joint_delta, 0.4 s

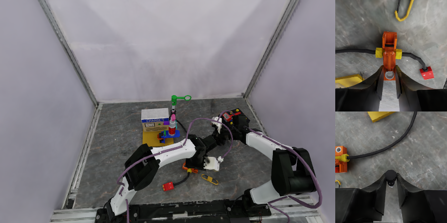R joints 1 87 49 -17 -48 -47, 335 -190 104, 36 76 -54, 90 -43 -1, 20. L joints -62 122 99 -60 3 44, 206 -60 65, 1 -15 -99, -95 29 -5, 24. Camera -123 67 893, 65 -2 -76, -5 -100 -2

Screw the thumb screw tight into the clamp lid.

R500500500500500500480 L507492482514516515476
